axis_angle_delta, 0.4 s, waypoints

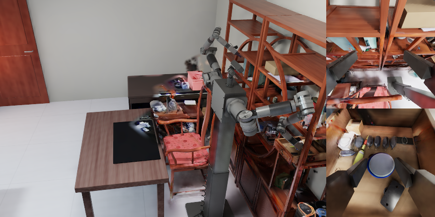R 493 -327 70, 71 10 -70, 14 -99 0, 45. L 259 489 551, 78 -4 -62, -2 -100 3, 80. Camera -816 -1905 1428, 13 86 -50, 99 -15 0

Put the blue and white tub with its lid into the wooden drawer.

right position: 0.2 0.0 -1.0; rotation: -0.50 -0.61 0.62 0.1; gripper: 3.3
left position: 0.0 0.0 0.0; rotation: -0.84 0.51 0.20 0.1
